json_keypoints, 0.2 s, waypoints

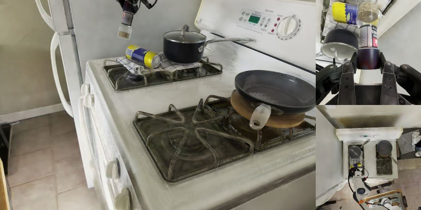R 602 305 236, 54 23 -81, -36 93 3, 41. Camera 231 -373 338, 50 68 -53, 82 -58 3
{"arm": {"points": [537.5, 277.2, 332.6, 613.4, 276.3, 234.7, 591.5, 333.5, 236.3]}}

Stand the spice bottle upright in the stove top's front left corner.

{"arm": {"points": [514.7, 313.2, 321.9, 596.6, 337.0, 236.8, 589.0, 356.1, 237.3]}}
